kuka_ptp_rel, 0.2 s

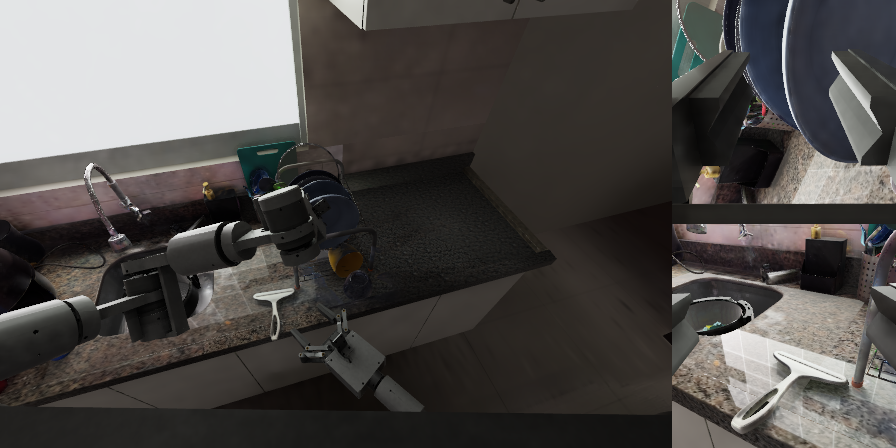R joints 86 -105 -123 -78 -149 7 140, 400 67 222, 67 73 -15, 74 -68 0, 73. L joints 36 102 -34 -87 -165 -107 166, 643 67 368, 83 5 -56, -45 -54 -72, 37. Torso joints 164. Base. Camera 106 -1 908, 66 0 -75, 1 -100 1

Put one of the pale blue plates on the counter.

R: PTP_REL {A1 0.07, A2 0.03, A3 -0.05, A4 0.19, A5 0.00, A6 0.15, A7 0.16}
R: GRIP(74.2)
L: PTP_REL {A1 0.00, A2 0.07, A3 -0.48, A4 0.83, A5 0.00, A6 1.26, A7 0.01}
L: GRIP(25.7)
